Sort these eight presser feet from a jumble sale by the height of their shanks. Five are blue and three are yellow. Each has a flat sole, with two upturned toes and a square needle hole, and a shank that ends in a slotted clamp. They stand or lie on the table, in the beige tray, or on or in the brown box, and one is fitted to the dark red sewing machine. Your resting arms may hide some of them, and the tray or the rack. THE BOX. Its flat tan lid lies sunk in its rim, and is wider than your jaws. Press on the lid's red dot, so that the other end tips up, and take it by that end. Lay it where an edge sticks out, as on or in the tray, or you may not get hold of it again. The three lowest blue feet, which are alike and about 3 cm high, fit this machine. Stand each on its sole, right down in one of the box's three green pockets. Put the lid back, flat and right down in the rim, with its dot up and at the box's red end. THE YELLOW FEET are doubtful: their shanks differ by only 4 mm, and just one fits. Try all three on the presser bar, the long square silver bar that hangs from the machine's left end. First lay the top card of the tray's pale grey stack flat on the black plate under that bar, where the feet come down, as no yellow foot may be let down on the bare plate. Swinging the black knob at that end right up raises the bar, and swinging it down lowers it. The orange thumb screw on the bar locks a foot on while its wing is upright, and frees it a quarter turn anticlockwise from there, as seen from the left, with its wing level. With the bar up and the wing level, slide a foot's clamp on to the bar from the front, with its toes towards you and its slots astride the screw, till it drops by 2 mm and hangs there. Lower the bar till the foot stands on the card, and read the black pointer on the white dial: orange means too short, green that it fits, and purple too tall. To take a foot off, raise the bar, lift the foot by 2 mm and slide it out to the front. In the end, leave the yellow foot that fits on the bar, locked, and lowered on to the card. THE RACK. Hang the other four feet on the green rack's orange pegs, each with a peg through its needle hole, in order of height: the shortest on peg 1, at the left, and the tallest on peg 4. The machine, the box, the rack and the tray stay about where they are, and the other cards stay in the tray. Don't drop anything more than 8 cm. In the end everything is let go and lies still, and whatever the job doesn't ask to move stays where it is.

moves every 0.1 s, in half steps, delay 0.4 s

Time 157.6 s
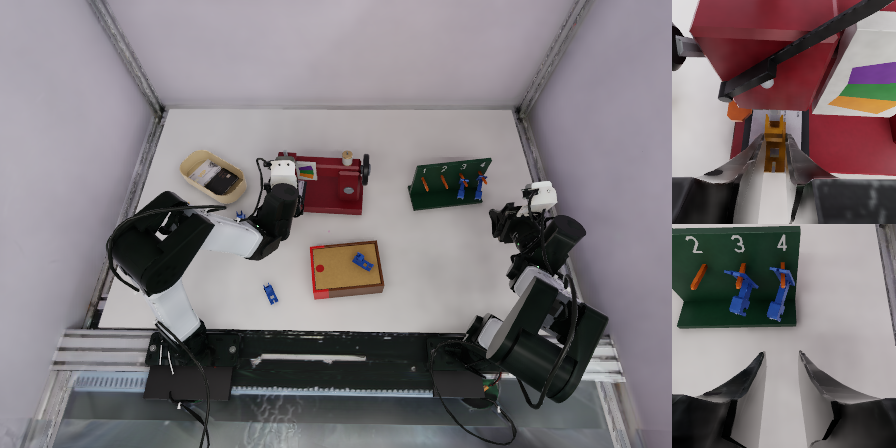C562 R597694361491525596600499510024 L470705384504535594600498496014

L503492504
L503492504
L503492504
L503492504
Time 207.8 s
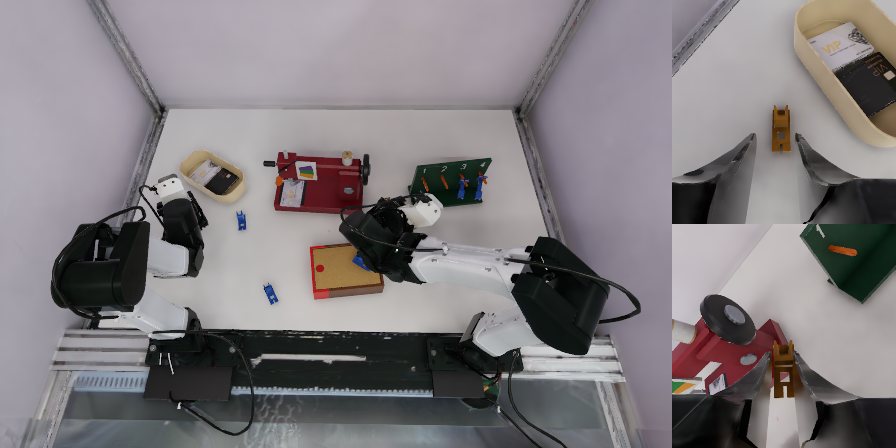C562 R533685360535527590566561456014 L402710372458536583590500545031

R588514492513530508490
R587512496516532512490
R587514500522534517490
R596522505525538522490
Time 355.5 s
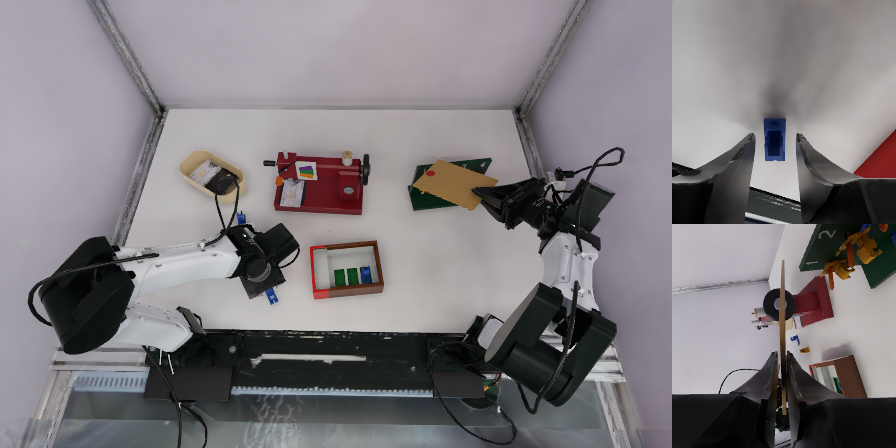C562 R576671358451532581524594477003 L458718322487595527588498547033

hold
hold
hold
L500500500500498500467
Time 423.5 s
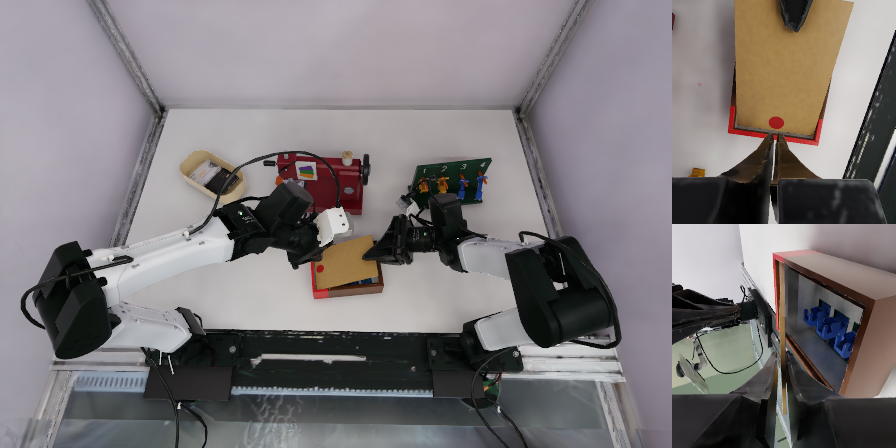C562 R517700334410539518540591503003 L492691330562577514524499403000

hold
hold
hold
R500504502 L502518500
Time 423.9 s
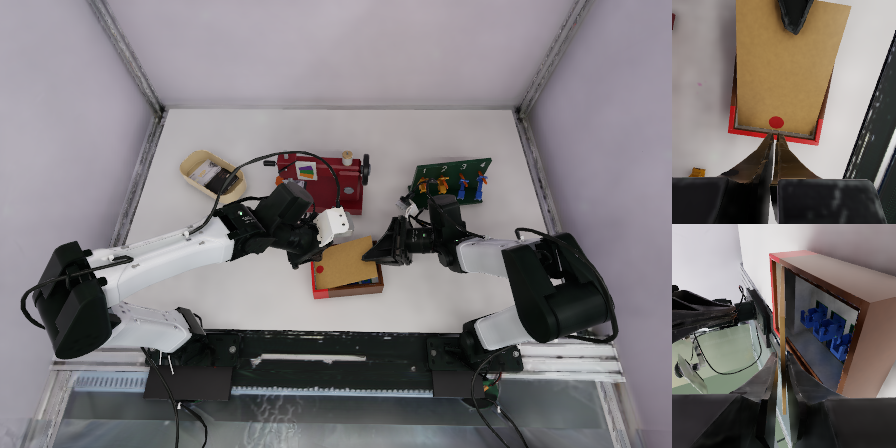C562 R517700334410539518540591503003 L492691330562577514524499403000

R500504500 L502536500
L502556500
L502566500
L505546505
L511532508507500493500
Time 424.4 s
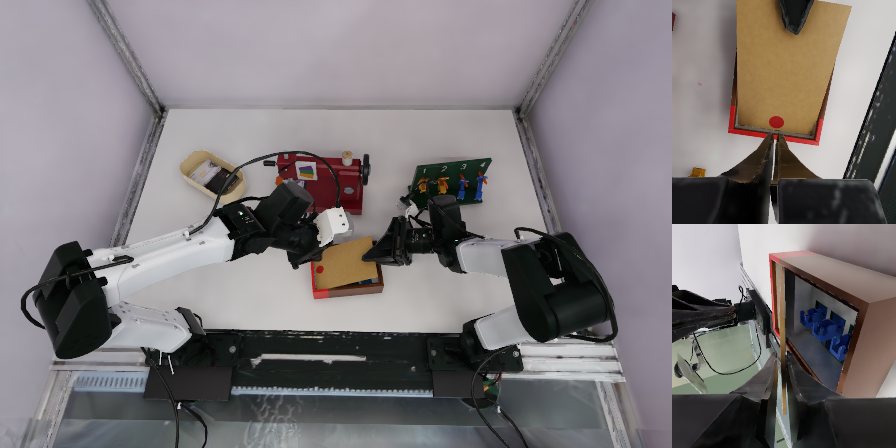C562 R517701334410539518540592503003 L492693330562577514524499403000

L515524510507500493500
L513526510507500493500
L509528505505502495500
L508516503505502495500
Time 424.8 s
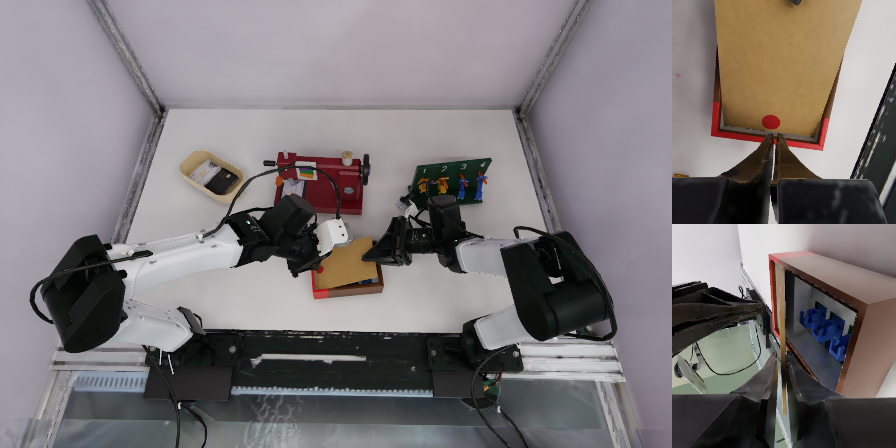C562 R517701334410539518540592503003 L491702329560579513524497403000

L508512503505502495500
L510510503505502495500
L508516503
L504518501
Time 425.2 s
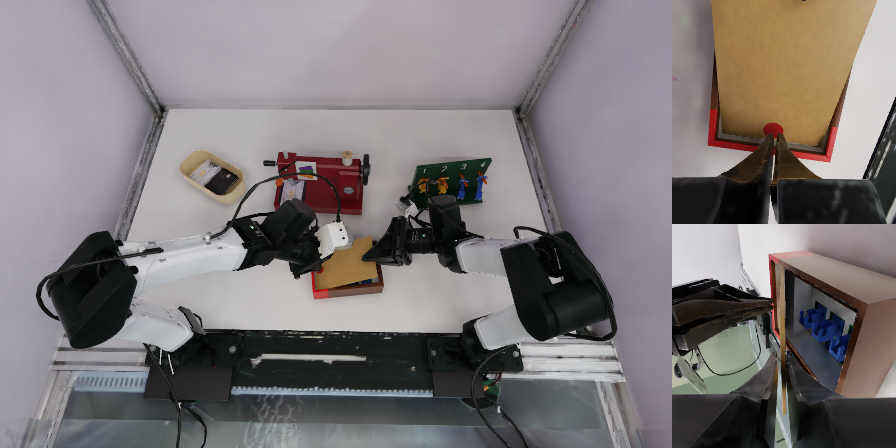C562 R517701334410539518540592503003 L491706330560579514524498403000

L504516501
L504514501
L506510501
L506508501
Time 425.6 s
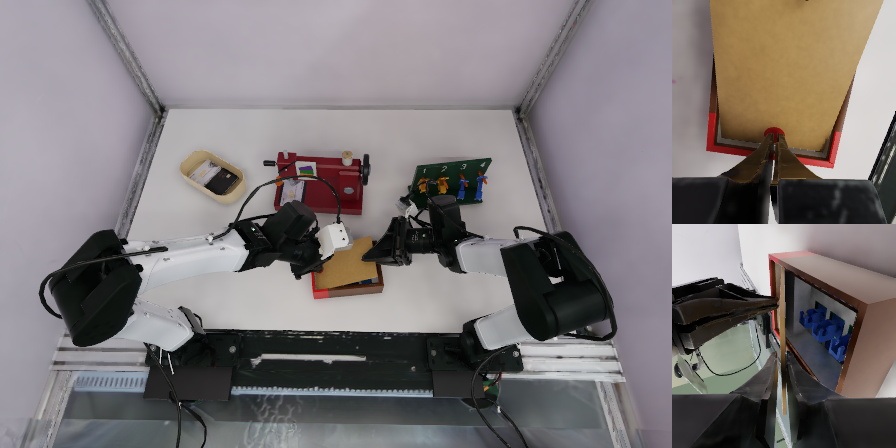C562 R517701334410539518540592503003 L492708330561578514524499403000

L504504501
L504504501
L502504498
L502504498
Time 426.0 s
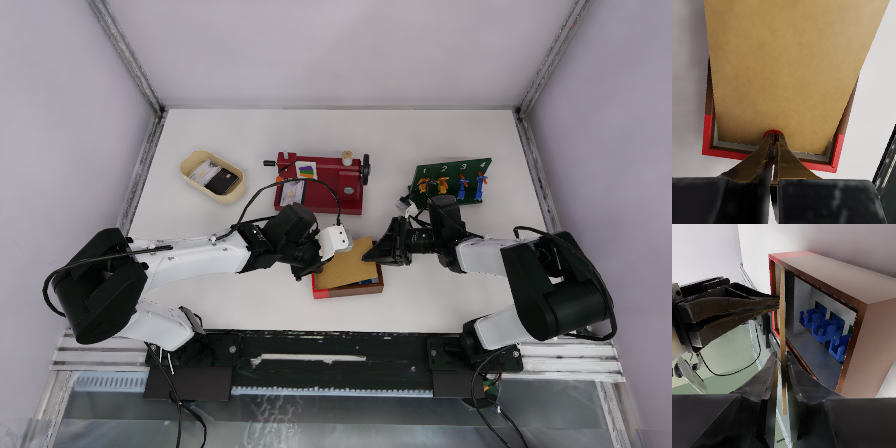C562 R517701334410539518540592503003 L492709330561578514524499403000

L502504498
hold
hold
R500502500500500500523
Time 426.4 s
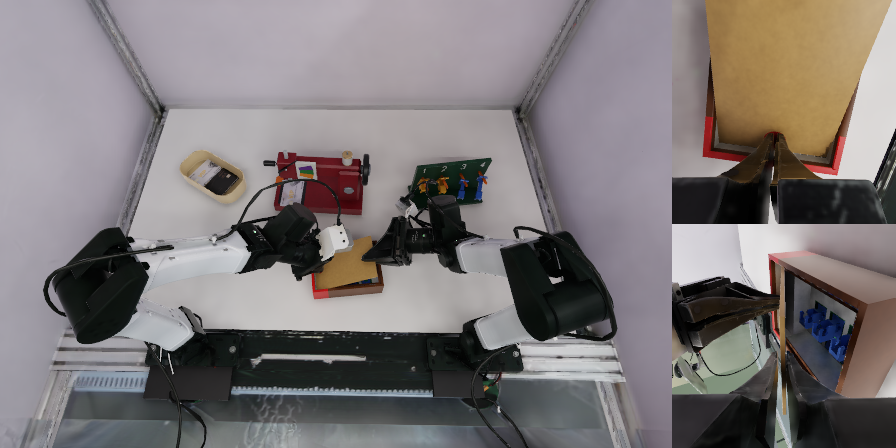C562 R517701334410539518540592503003 L492709330561578515524499403000

R500502500500500500523
R512496500500500500520
R526488502
R536482499
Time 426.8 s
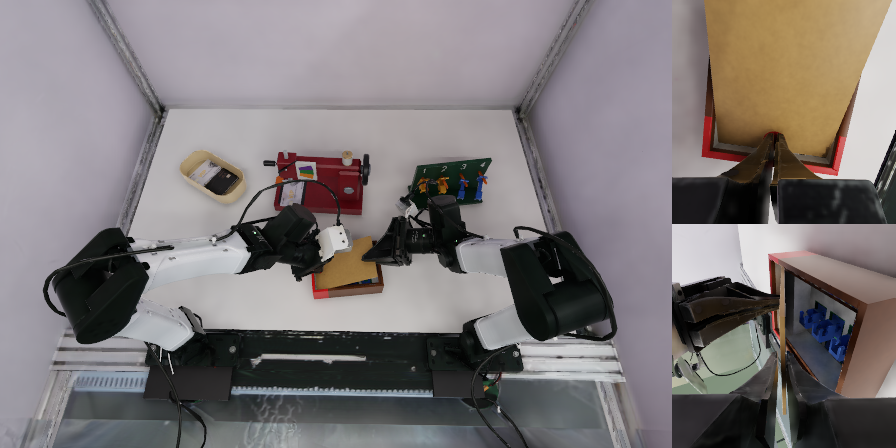C562 R517701334410539518540591503006 L492709331562577515524499403000

R543476496
R542468491506496503500
R540468489506492503500
R540454489505492505500
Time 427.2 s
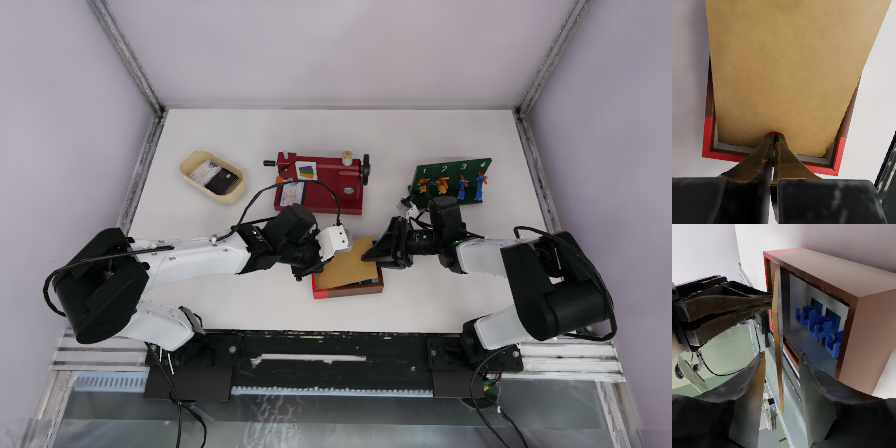C562 R519702334411541518542591500025 L492709331562577515524499403000

R540442491507492505500
R538432489507492505505 L502500498
R534430486505492505505 L502496498
R522446485501490506500 L502492498
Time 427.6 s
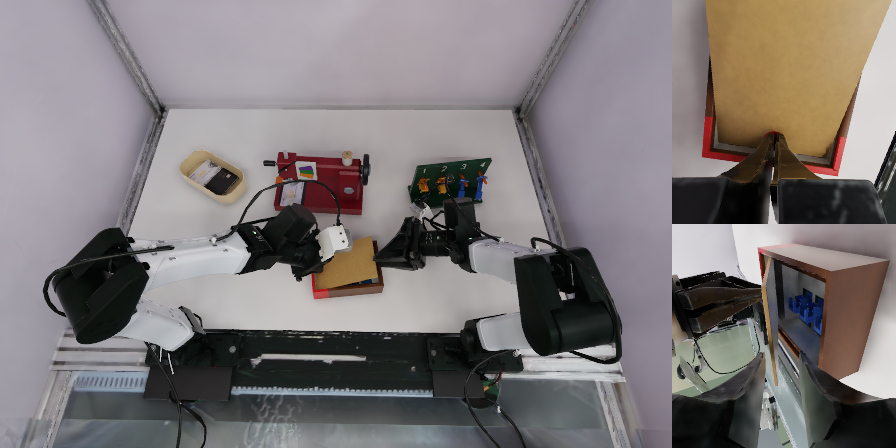C562 R526700333411542520543591499025 L492709331562577515524499403000

R512464484499492506500 L502490498
R504476484499492506500 L502486498
R501478492501494506500 L502484498
R500476498505496507500 L502480498
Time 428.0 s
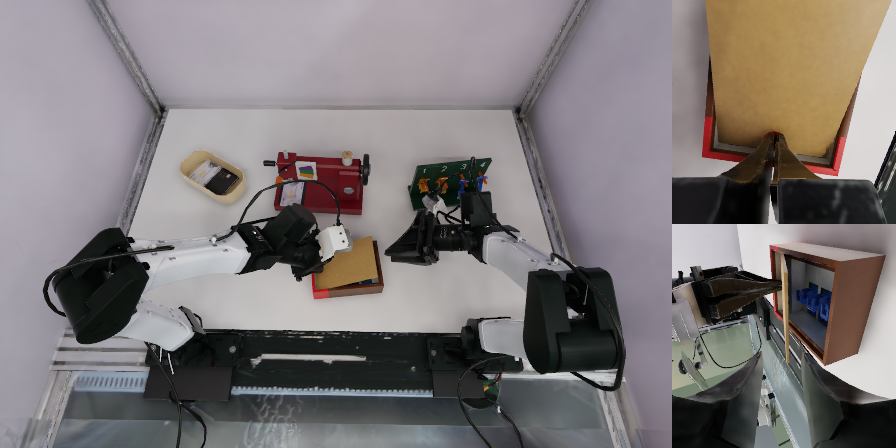C562 R531693333411542521543590502030 L492709331562577515524499403000

R500474502507496507500 L502478498
R501476504507498507500 L502468498
R501480506505498505500 L502458498
R499488504 L502450498
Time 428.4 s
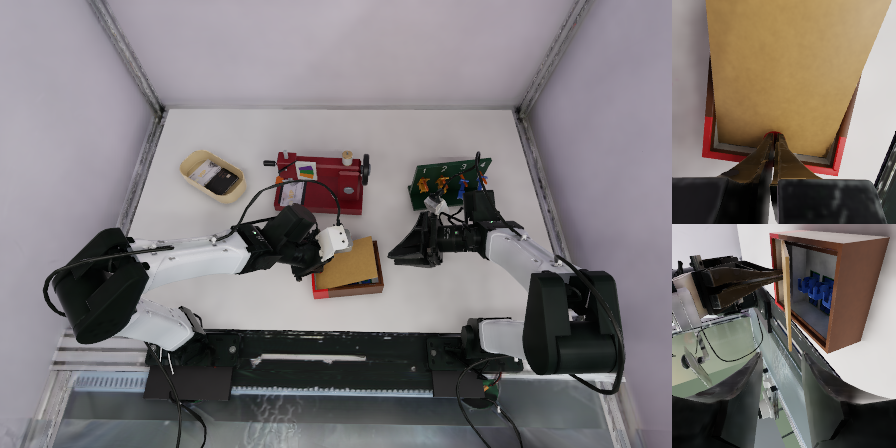C562 R532693331411542517543590500030 L492709331562577515524499403000

R498496500 L504448501
L504452501
L502456498
L504454501
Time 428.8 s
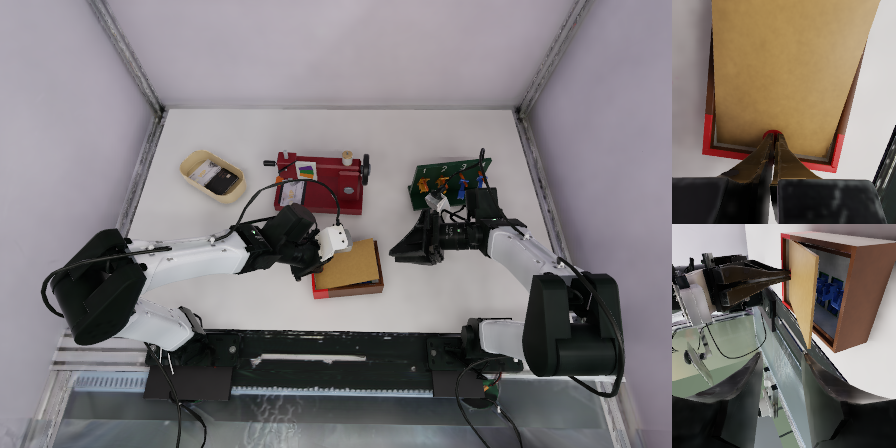C562 R532689331410539518540591504030 L492708330561578515524499403000

L506450501
L506452503
L506460501
L504466501
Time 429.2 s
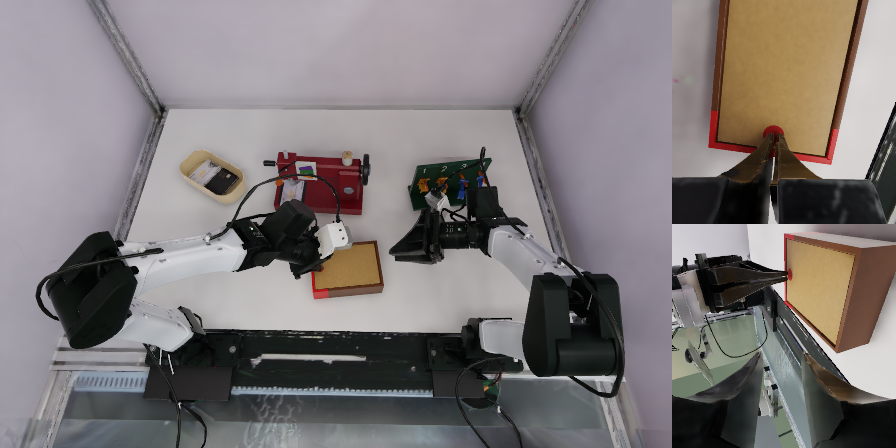C562 R532689331410539518540592504030 L491705330561578514524499403000

L506468501
L506468503
L508466503
L508470503
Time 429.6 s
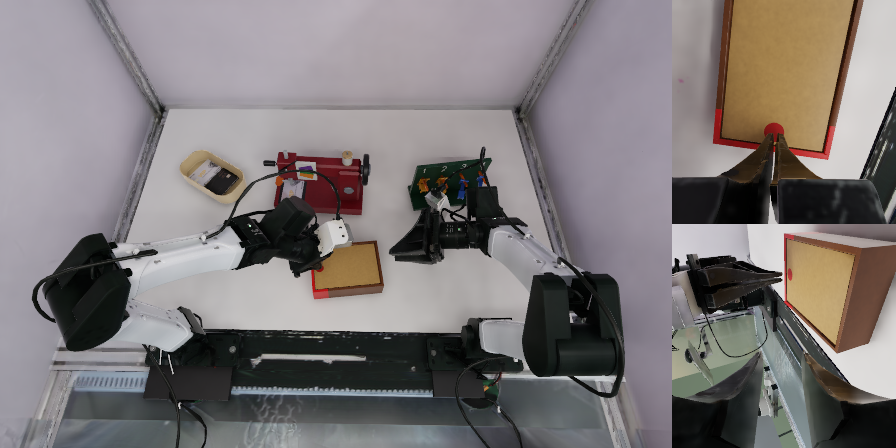C562 R532689331410539518540592504030 L491703330561578514524499403000

L504482501
L500496498
L499504496
L500504498
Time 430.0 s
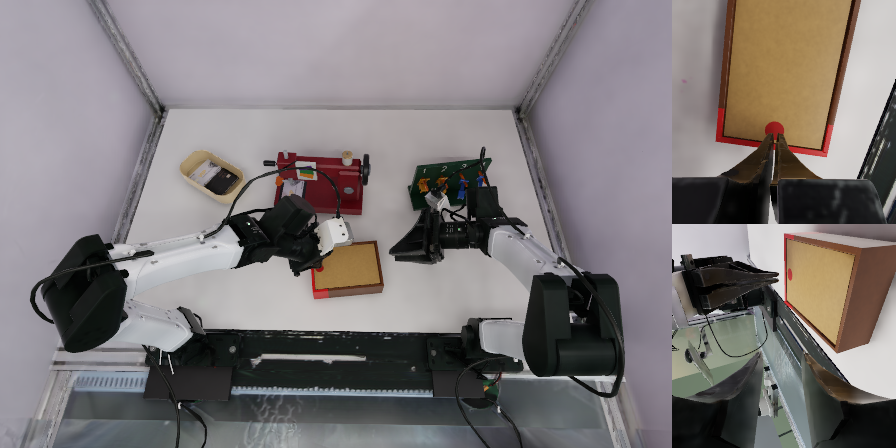C562 R532689331410539518540592504030 L492700331562577515524499403000

hold
hold
hold
L491486507501502496514
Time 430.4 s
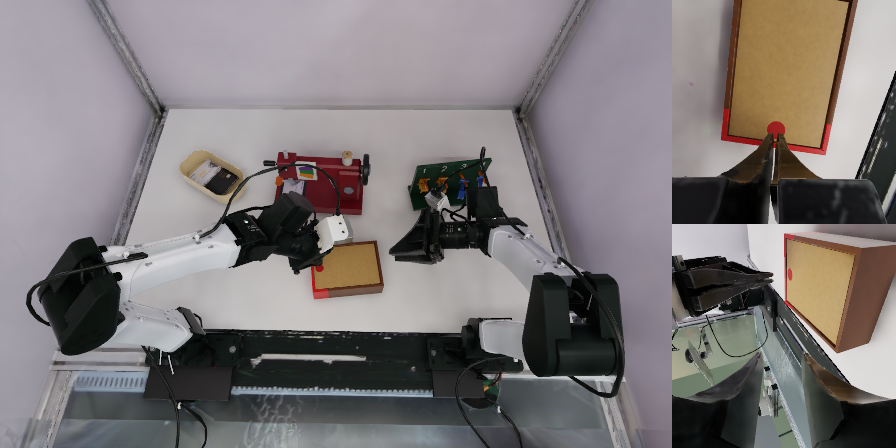C562 R532689331410539518540592503030 L492699331562577515524500403000

L478468515501502490507
L456458526502506482511
L438450538503508474500
L452466524503510480500
L448492515499516480509
L444514509497522479509
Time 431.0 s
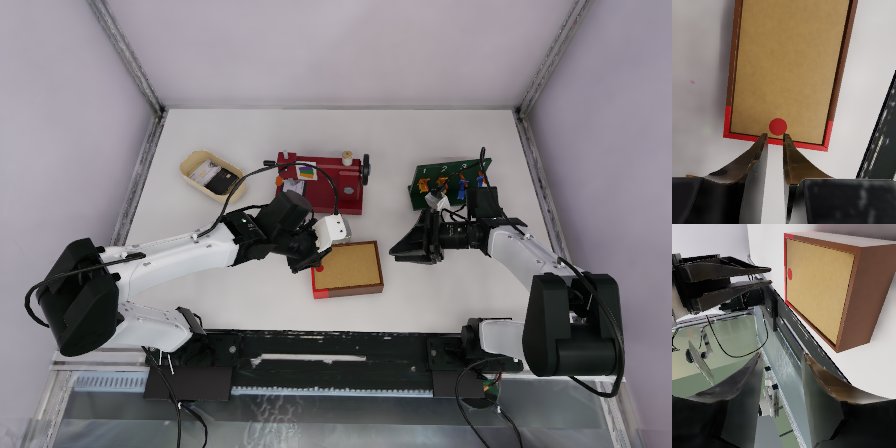C562 R532689331410539517540592503030 L489696333564576516524500403007

L449520503494520481507
L442524508497518479509
L447524503500524474509
L460524497497522477506
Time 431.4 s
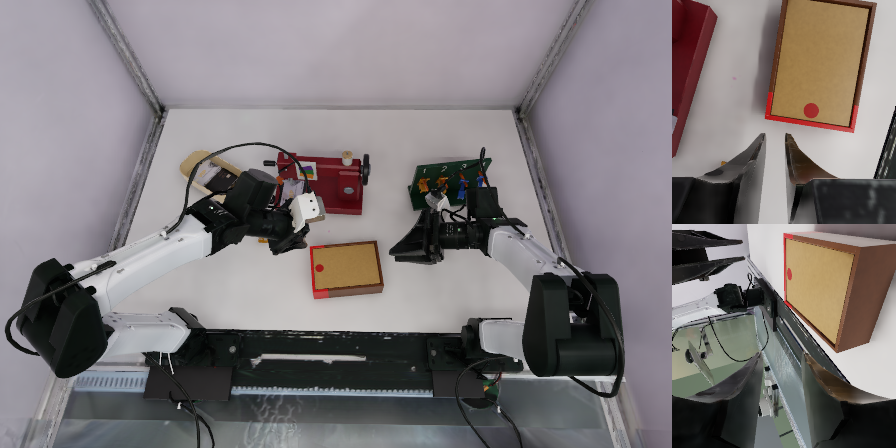C562 R532689331410539518540592503030 L481690341572567517522501403019

L449536503495520477507
L454542500494524473506
L463538493493522477505
L456538500496518473500
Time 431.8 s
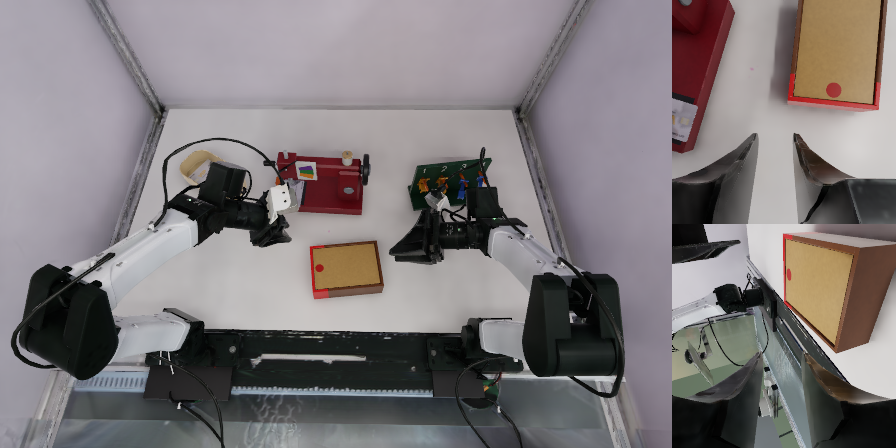C562 R532689331410539518540591503030 L470691348579559518520503402028

L464528501500520470500
L472522500500518472500
L471524506500514474500
L484520500501514476500
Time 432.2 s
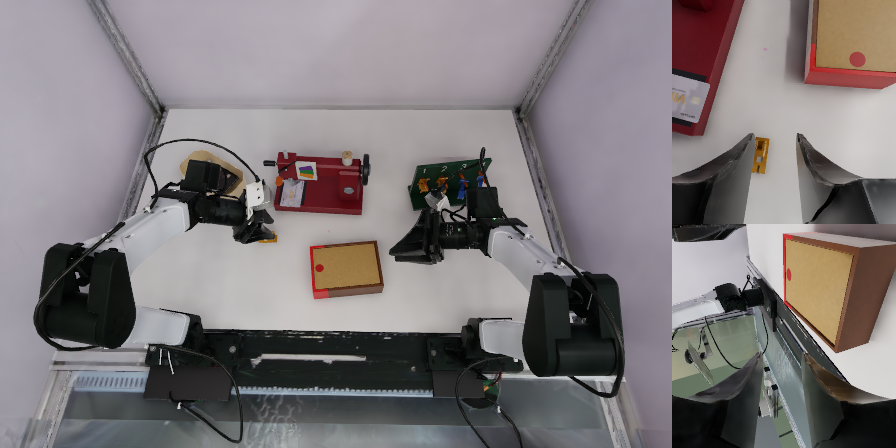C562 R532689331410539518540591503030 L462697351583554512514500401033

L484520498499512476500
L484520496497508477500
L493508491497506479500
L497504490496504481500
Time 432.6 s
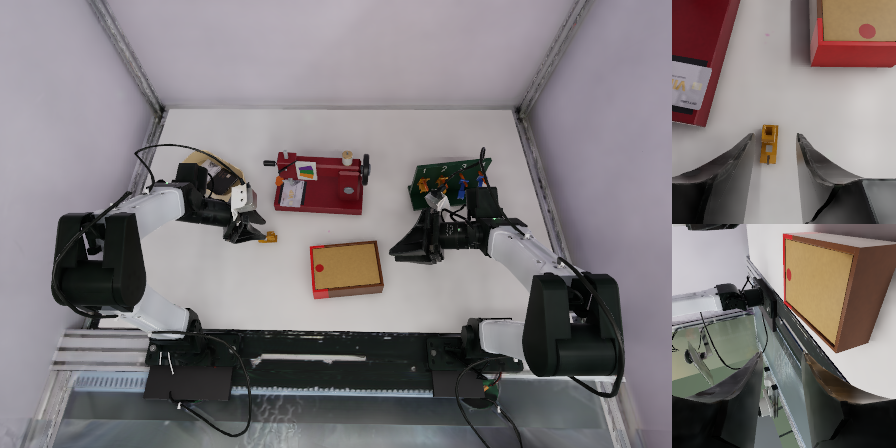C562 R532689331410539518540591503030 L456702354588547507508501400033

L500504488494502483500
L497506490492500485500
L497510492492498485500
L497508492492498485500
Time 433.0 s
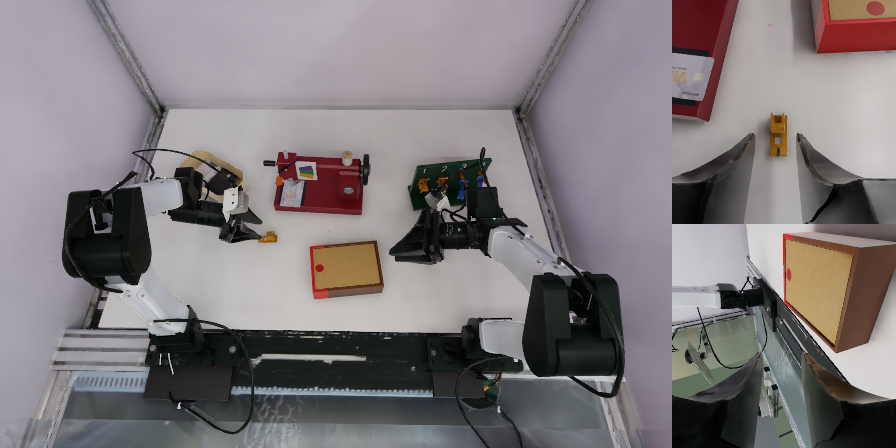C562 R532689331410539518540591503030 L454706356590543505504503400033

L497508492490498485500
L497504492490498485500
L501500490490498487500
L504494486490498487500
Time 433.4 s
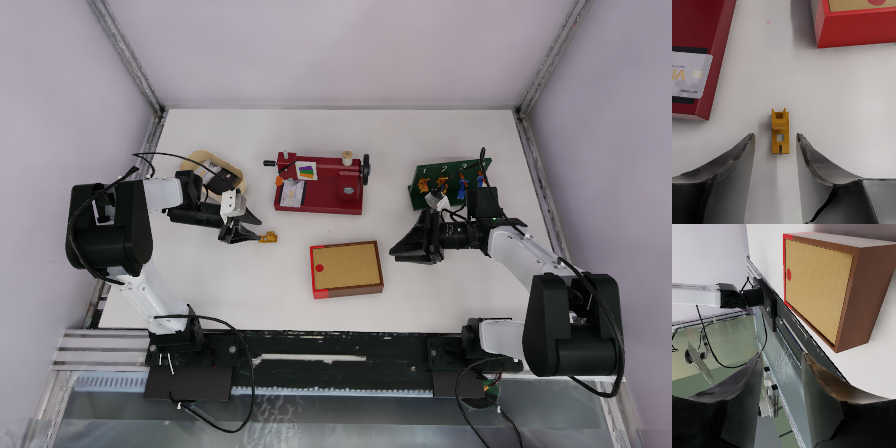C562 R532689331410539518540591503030 L452709356591541504502505400033

L504492486488496486500
L504492486487496488500
L504494484485496488500
L504494486487496490500
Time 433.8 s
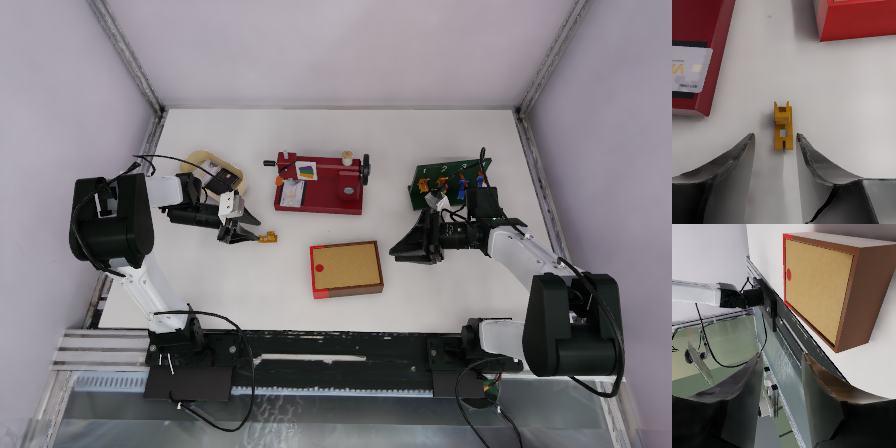C562 R532689331410539518540591503030 L452710357592540503501506400033

L503496490491496493500
L503498494495498495500
hold
L501502496
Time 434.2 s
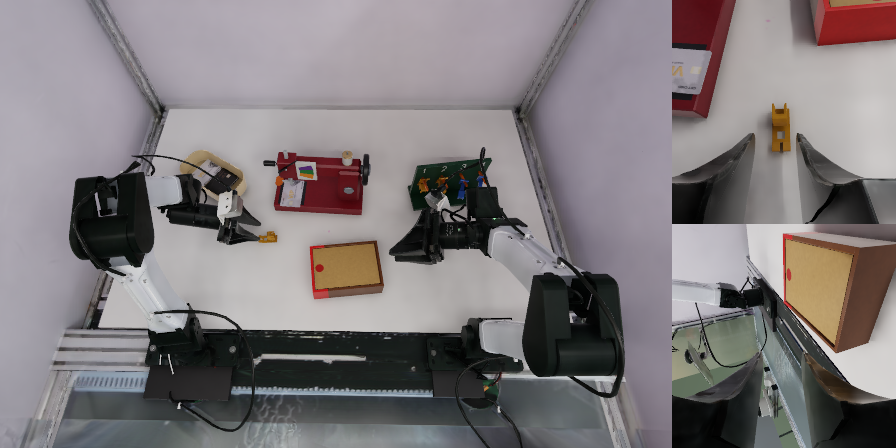C562 R532689331410539518540591503030 L452710356593537503502502400033

L501502496
L498504498
hold
hold
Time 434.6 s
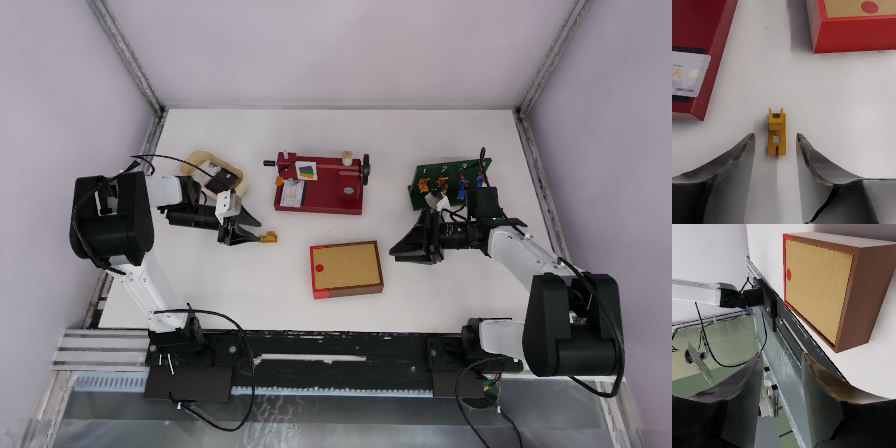C562 R532689331410539518540591503030 L452709355594535503503500400033

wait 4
L508512497
L514520498
L521526497
L522524501500502500495
L522522505502502500495
L519518507
L520516505
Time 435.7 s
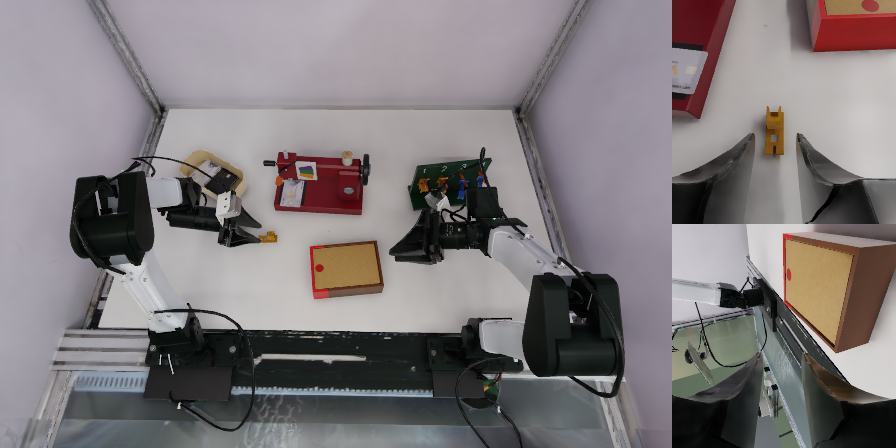C562 R532689331410539518540591503030 L452711355594535504504499400033

L520516505
L520514505
L516510504
L514506504
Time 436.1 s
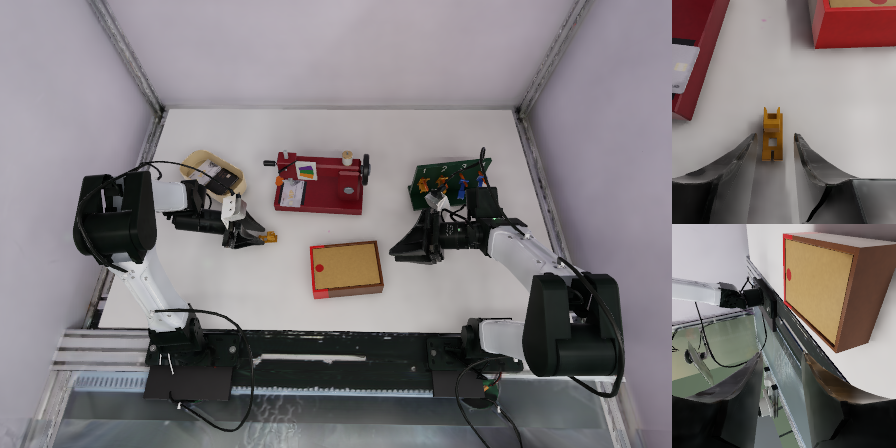C562 R532689331410539518540591503030 L454714355594535503504499400029

L510502501
L510502499
L510502499
L510500499
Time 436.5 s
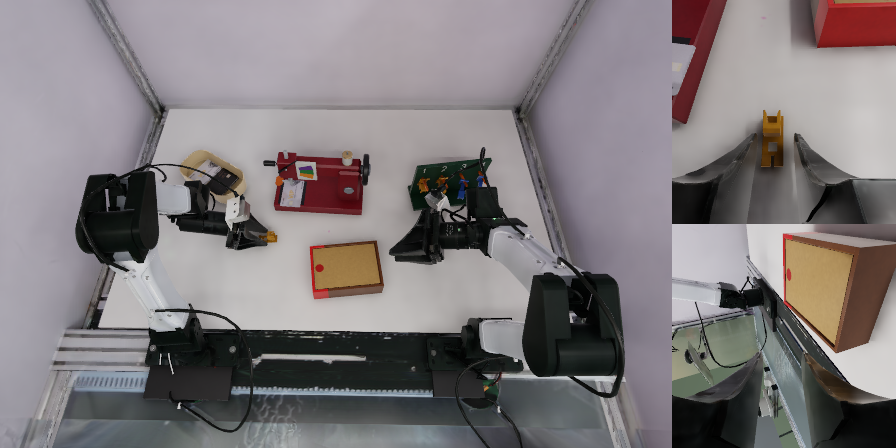C562 R532689331410539518540591503030 L455716355593536504504499400029

L508500499
L506500499
hold
hold
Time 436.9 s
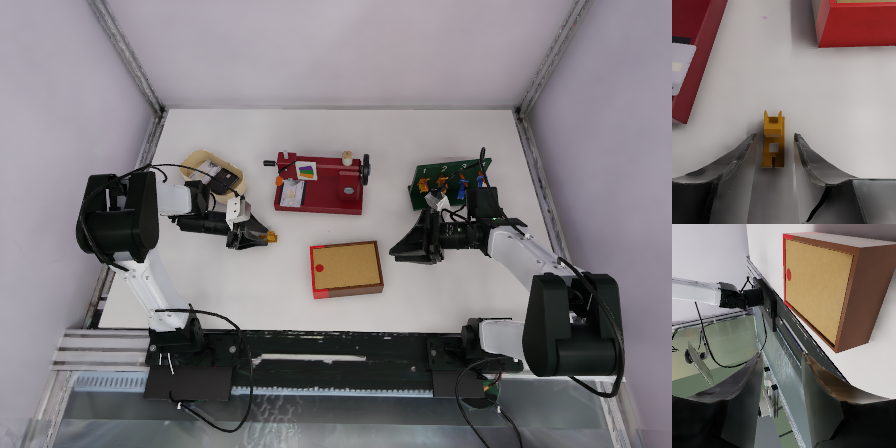C562 R532689331410539518540591503030 L456716355593536503504499400029

hold
hold
L500498500500500500471
L500498500500500500471
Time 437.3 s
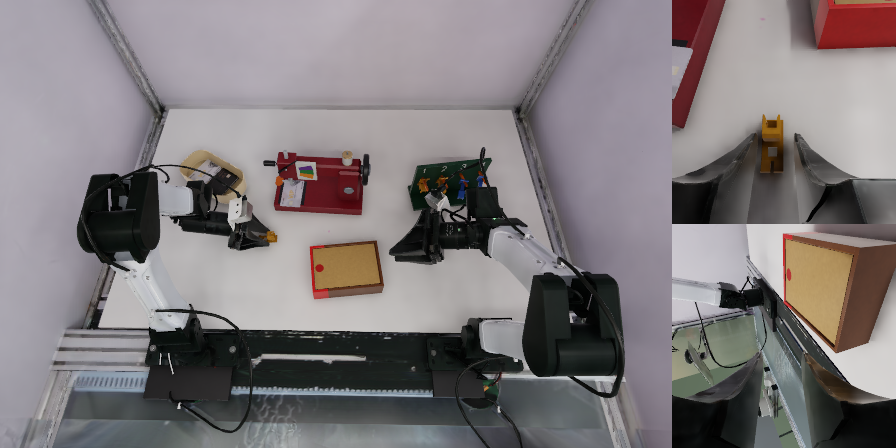C562 R532689331410539518540591503030 L457716355593535503504499400029

L500480500500500500482
L500462500500500500487
L500446502500500500487
L499430504502500500487
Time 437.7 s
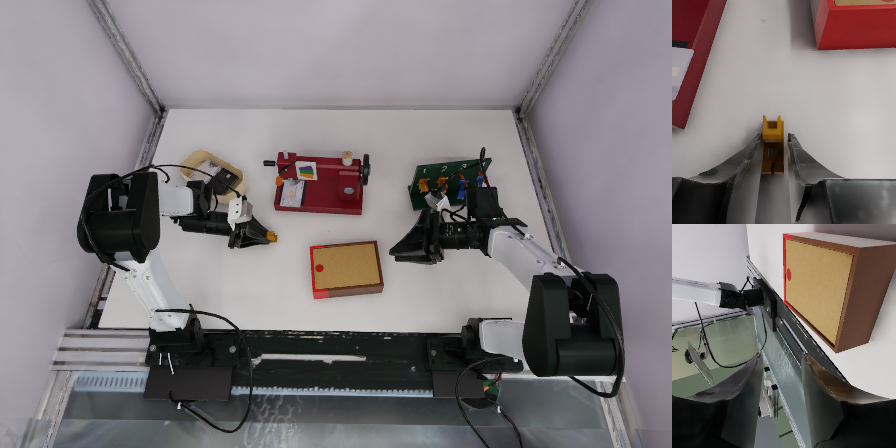C562 R532689331410539518540591503030 L457716355594535503504499400013

L499440508
L499456510
L499474508
L499480508
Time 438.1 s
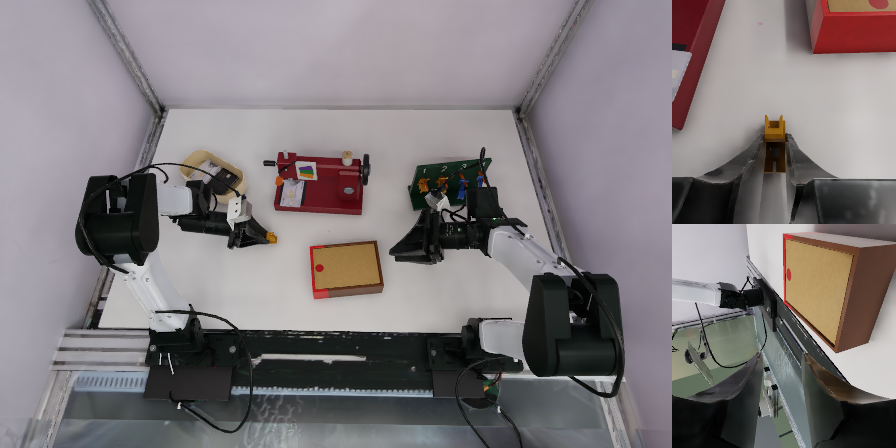C562 R532689331410539518540591503030 L457713354594535503504498400014

L499480510
L498480512
L498482512
L499486508
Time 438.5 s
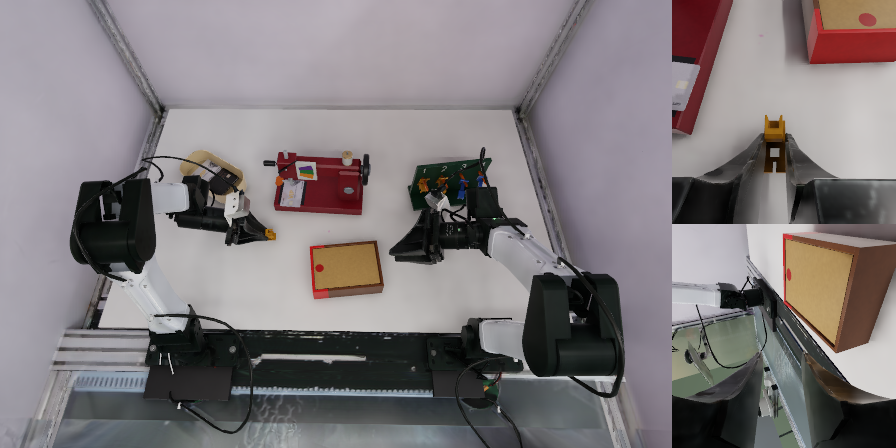C562 R532689331410539518540591503030 L457710354594535502504497400014

L499492504
hold
hold
hold
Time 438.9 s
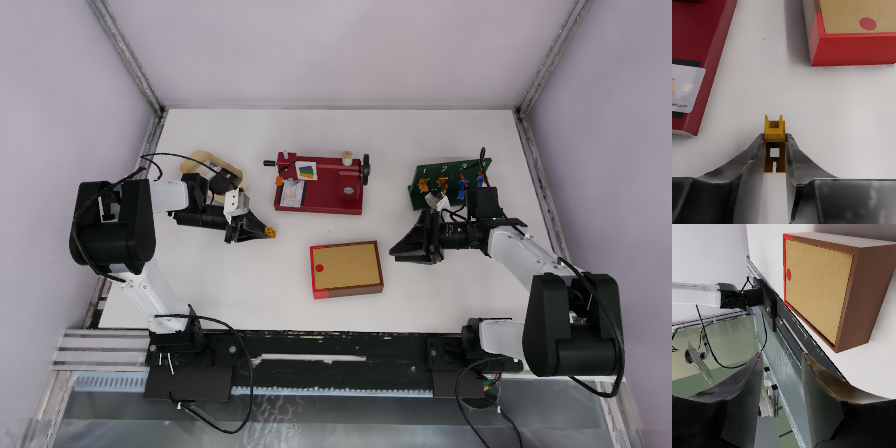C562 R532689331410539518540591503030 L457708355594535503504499400014

hold
L505494507500488500490
L508488513500474500490
L515482520502460500490
L516482528502450500490
L514486546502442500490
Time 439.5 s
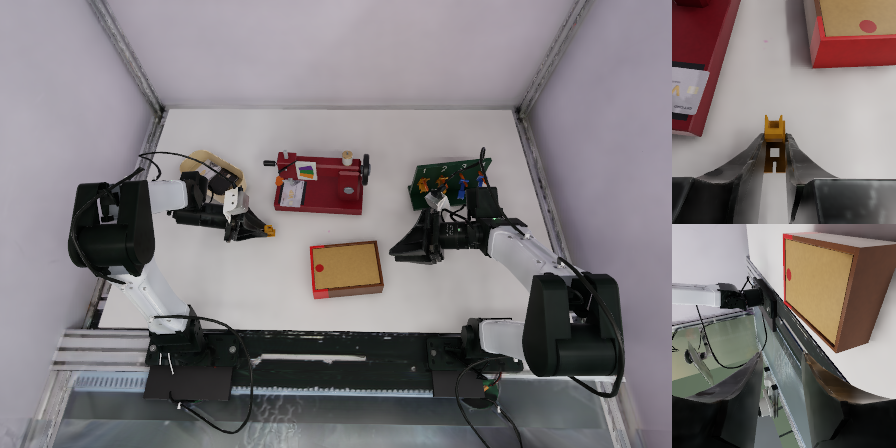C562 R532689331410539518540591503030 L457707355594535503504498400014

L510488560502434502490
L507488568502430502490
L507484570504426501490
L503482571506424501490
